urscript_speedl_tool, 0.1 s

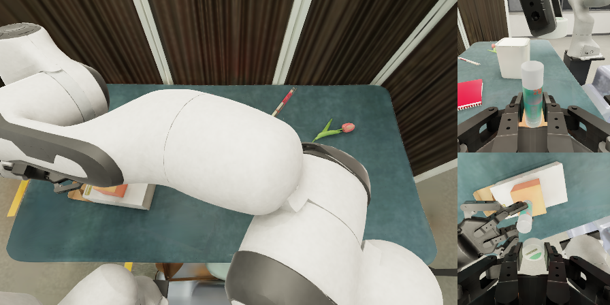R -362 566 200, -15 94 -31, 90 0 -44, 28. L -384 666 214, 94 33 -8, -9 0 -100, 23. Camera 863, 0 92 39, 100 0 0

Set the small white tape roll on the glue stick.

speedl(in_tool([0.000, 0.000, 0.000, 0.00, -0.03, 0.07]), a=5) # right
rq_move(255) # right
speedl(in_tool([0.000, 0.000, 0.000, 0.00, 0.00, 0.00]), a=5) # left
rq_move(254) # left
